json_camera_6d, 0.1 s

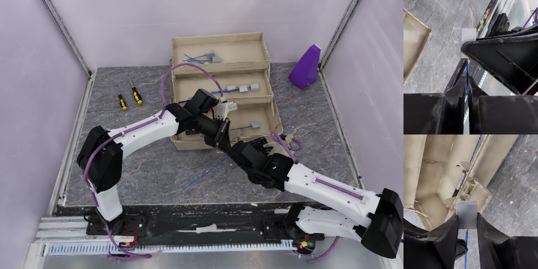R 141 44 867, 11 -41 91, 47 83 32, 24. L 94 52 859, 81 41 43, 43 10 -90, 1. Camera 943, -2 -50 -86
{"right": {"position": [0.141, 0.044, 0.867], "rotation": [0.878, -0.388, -0.281, 0.466, 0.826, 0.316], "gripper": 0.024}, "left": {"position": [0.094, 0.052, 0.859], "rotation": [0.408, -0.908, 0.096, 0.428, 0.097, -0.899], "gripper": 0.001}}

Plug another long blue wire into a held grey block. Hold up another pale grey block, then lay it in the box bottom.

{"right": {"position": [0.136, 0.045, 0.867], "rotation": [0.881, -0.397, -0.259, 0.466, 0.827, 0.315], "gripper": 0.000}, "left": {"position": [0.097, 0.047, 0.861], "rotation": [0.391, -0.917, 0.073, 0.433, 0.114, -0.894], "gripper": 0.000}}
